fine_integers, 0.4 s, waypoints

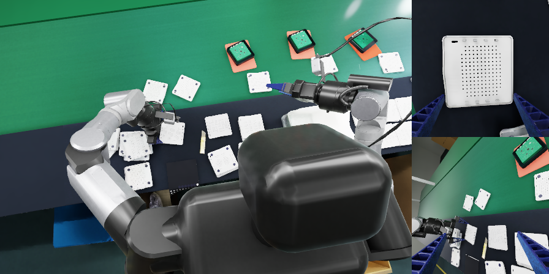R 393 -199 267, 58 62 -52, 4 -66 -75, 103. L 380 235 19, -17 -31 -93, -96 26 8, 103. Camera 74 106 1022, 24 -5 -97, -17 -99 1
39331,-19936,26739,-21932,2710,-7319,10340,38015,23475,1941,17222,-22104,2104,10259

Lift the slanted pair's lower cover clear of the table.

39331,-19936,26739,-21932,2710,-7319,10340,37584,23383,1565,17409,-22013,2468,10340
